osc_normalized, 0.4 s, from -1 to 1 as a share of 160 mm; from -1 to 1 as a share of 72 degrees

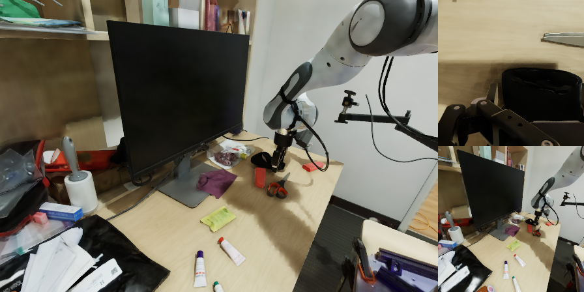R 470 -443 7, -1 0 -100, -7 100 0, 88. Camera 248 398 507, 47 -76 -45, -82 -56 8

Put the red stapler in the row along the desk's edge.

[0.004, 0.015, 0.313, -0.001, 0.001, -0.025, -1.00]
